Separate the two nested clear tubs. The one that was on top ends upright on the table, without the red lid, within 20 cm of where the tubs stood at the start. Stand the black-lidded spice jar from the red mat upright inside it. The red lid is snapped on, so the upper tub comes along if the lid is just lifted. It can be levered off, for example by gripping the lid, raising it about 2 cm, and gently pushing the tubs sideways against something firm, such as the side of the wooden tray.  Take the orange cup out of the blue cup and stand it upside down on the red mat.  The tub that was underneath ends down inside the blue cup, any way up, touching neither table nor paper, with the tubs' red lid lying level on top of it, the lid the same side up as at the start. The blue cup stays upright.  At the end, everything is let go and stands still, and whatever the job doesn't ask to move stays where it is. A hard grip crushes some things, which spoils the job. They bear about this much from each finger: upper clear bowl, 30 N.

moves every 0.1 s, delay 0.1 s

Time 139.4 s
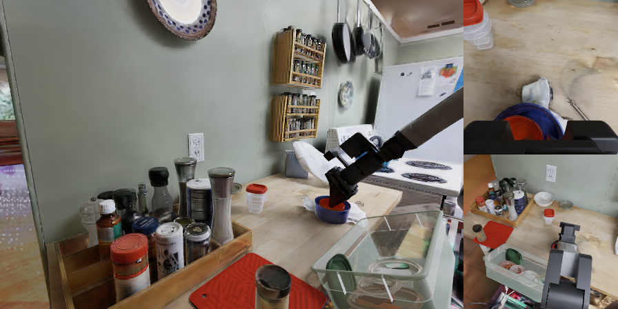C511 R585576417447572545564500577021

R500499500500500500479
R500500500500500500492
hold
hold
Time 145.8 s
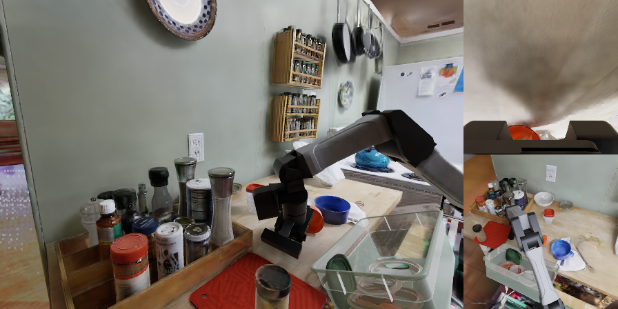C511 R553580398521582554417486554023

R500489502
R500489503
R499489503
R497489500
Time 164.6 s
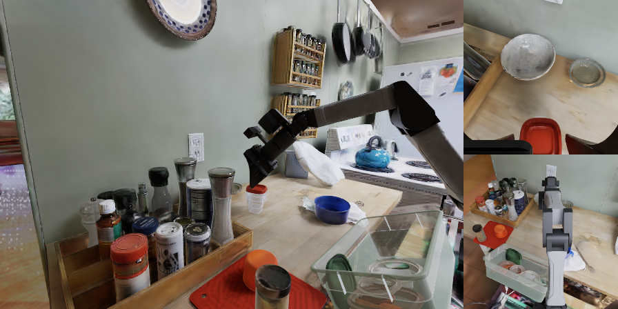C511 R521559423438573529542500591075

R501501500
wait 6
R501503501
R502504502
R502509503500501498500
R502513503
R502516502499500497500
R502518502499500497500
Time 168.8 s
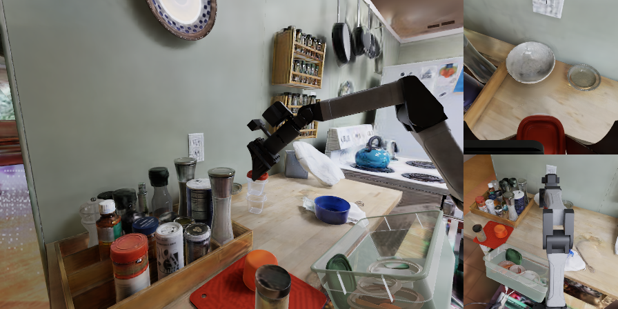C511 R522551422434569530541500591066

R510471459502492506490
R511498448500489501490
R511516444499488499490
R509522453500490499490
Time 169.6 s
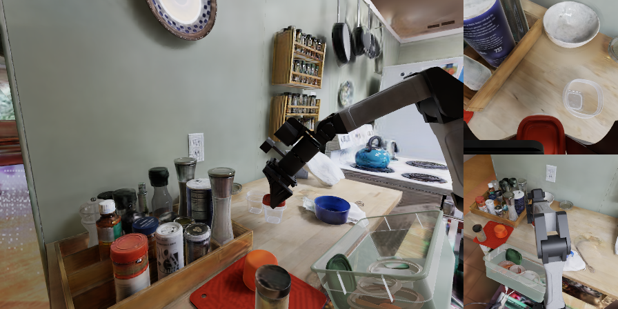C511 R532566399439577518527499596066

R490501497501499504490
R491502497
R494504496500499501490
R495501496
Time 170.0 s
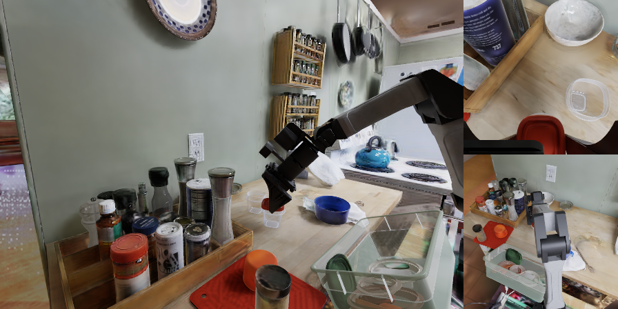C511 R531570399438576518526499596066

R496500496
R497500496
R497499495
R498499495
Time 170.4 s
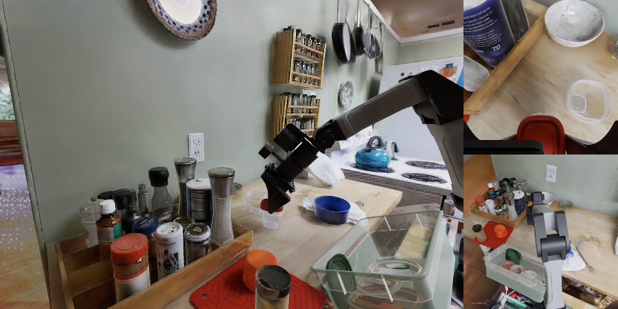C511 R530570399437576518526499596066

R498500495
R498500495
R498500496
R499500496
R500500498
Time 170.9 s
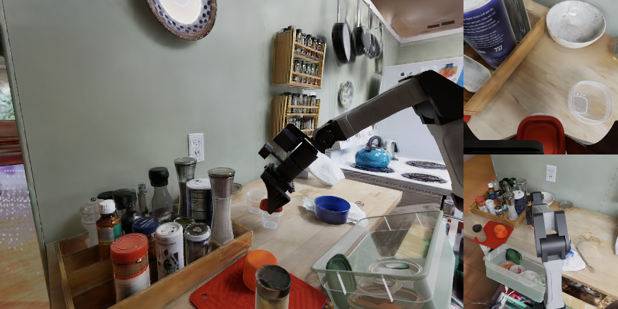C511 R530570398437575518526499597066

hold
hold
hold
R501500500499500500514
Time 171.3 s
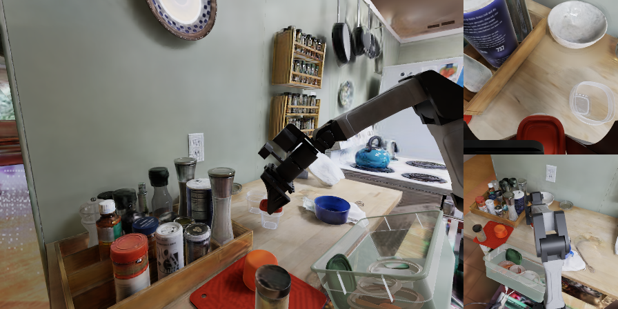C511 R530570398436575518525499597065

R501500500499500500510
R501500500499500499508
hold
R500497501
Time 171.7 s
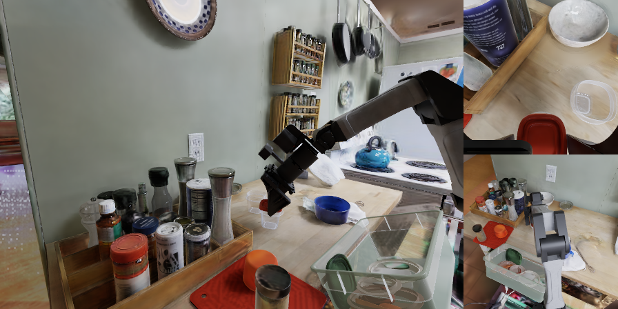C511 R530570397437575517525499597075

R500497501
R499497501
R499496501
R498492501501500502500
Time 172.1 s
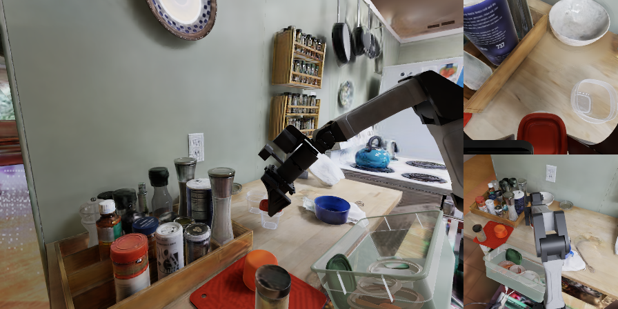C511 R530571397437576517525499597074

R497488501
R497482501501500504500
R496475502502500506500
R496467501502500508500
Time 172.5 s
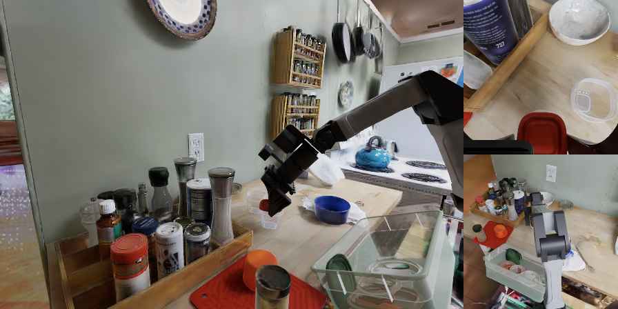C511 R530571397438576517525499597074

R496459501503500510500
R496455504503501511500
R496454507503501511500
R494461517503503509500
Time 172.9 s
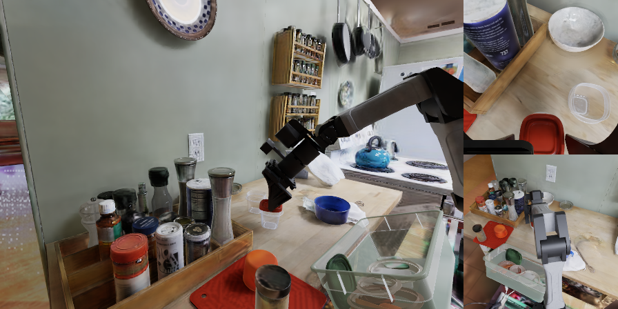C511 R530565397434574517525499597074

R491466526502505508500
R486474542502508506500
R482483554502511504500
R482501555500511500500
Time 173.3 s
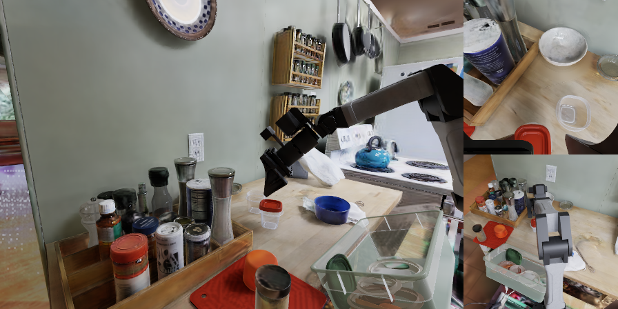C511 R528558402431570520528500596074

R487517550499511496500
R495523536498508494500
R498519525498507495500
R500510514499505497500
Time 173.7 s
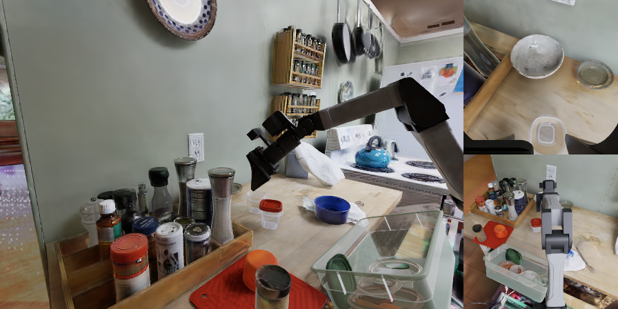C511 R521562420434570527538500593074

R499502509500504499500
R499497507
R499496507
R499496507
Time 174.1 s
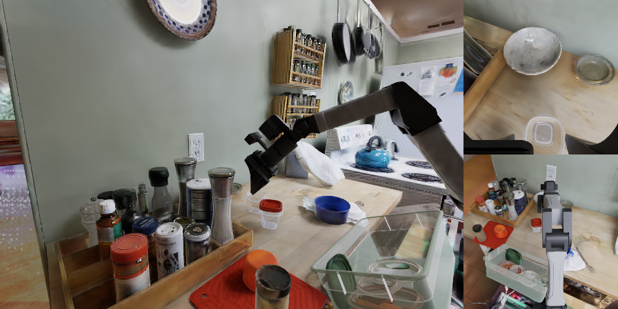C511 R521564421437573527539500592074

R499498507
R499497507
R499497507
R500498506
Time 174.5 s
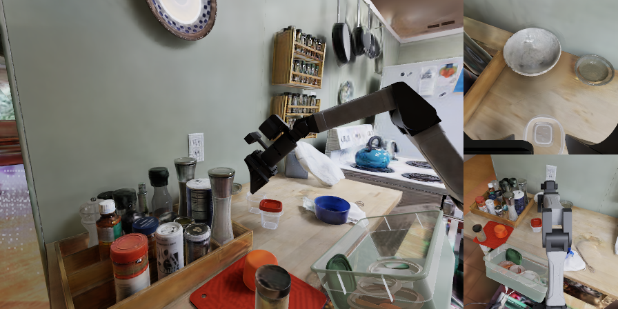C511 R521564421437572528540500592074

R501498505
R501499504
hold
hold
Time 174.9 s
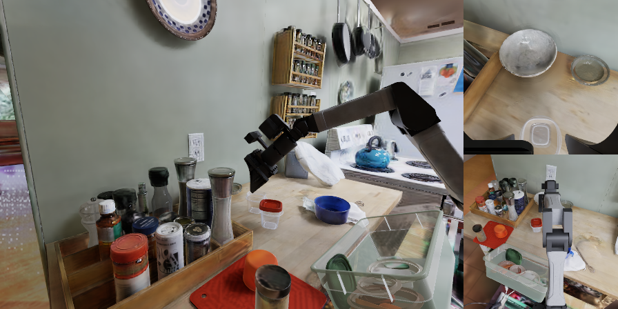C511 R521563423437572529542499591074

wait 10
R499501499
R499502499
R499505499499499499500
R500509499
R500514499499499498500
R501518499499500497500
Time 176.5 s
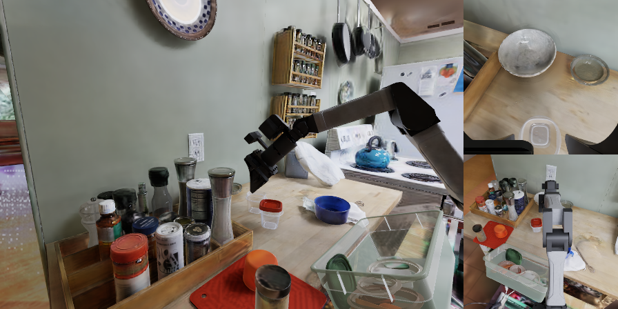C511 R521564423437572529542499591074

R501519499499500496500
R501519499498500496500
R501515499499499497500
R501510498
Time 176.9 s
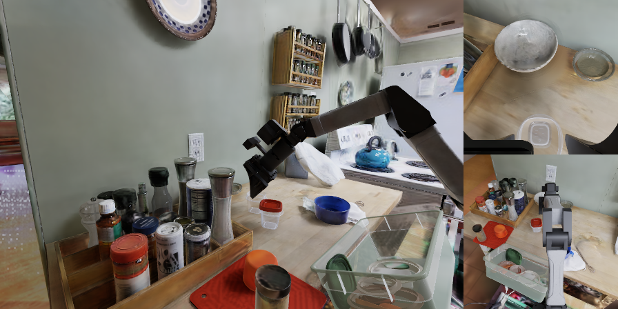C511 R522569423440575528542499591074

R500504499
R500503499
R500502499
R500502499
R500503499
R500503499
R500502499500500499495
R500502499500500500495
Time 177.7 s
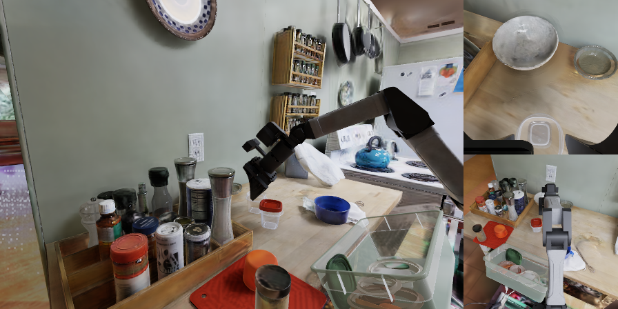C511 R522570423440575528542499591073

R500502499499500500490
R500502499499500500490
R500502499500500499495
R501502500500500499494
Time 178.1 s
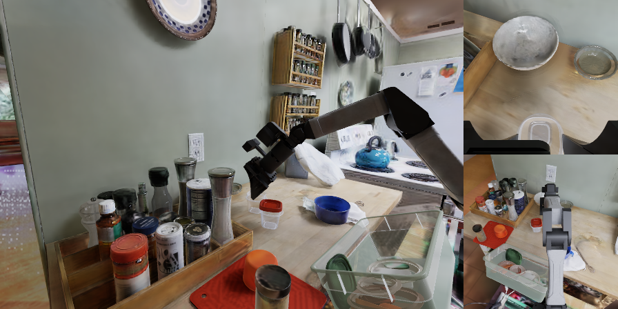C511 R522570423440575528542499591061

R501502500500500499495
R501502500500500500495
R500502499500500500505
R500502499
R500497500
R500492500500500501500
R499481500501500503500
R499470500502500505500
R501455500503500508500
R504439500504500511500
R514427497505501512500
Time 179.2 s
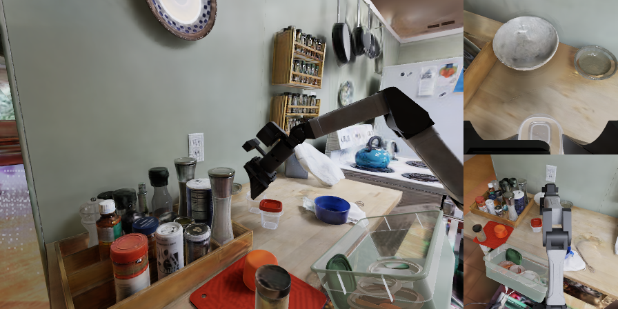C511 R522569423440575528542499591061

R524422495505501512500
R538433493504502510500
R547448491503503507500
R556466490501504503500
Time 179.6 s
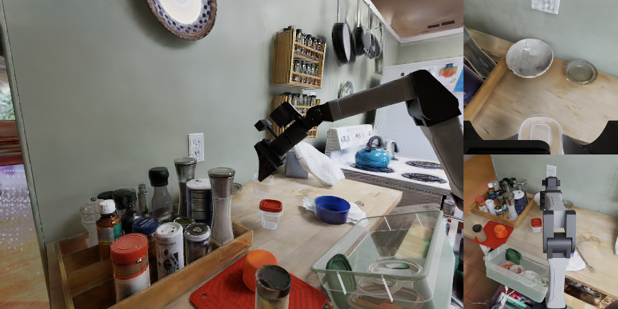C511 R529552420434568531542500591061

R559476490501504502500
R561480489500505501500
R562481488500505502500
R561480488501505502500
